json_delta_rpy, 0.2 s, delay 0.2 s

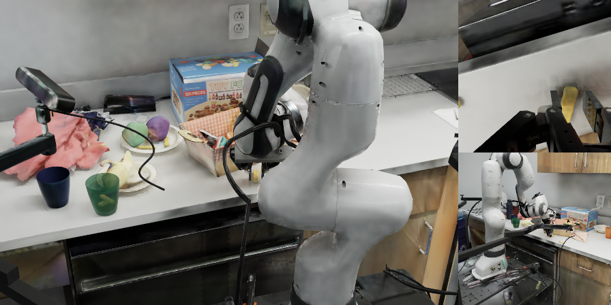R 485 -20 218, 28 -8 -96, 24 97 -1, 28. Camera -766 389 1016, 84 -23 -49, -26 -97 0

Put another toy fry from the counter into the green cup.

{"arm": {"grip": 0.32}}
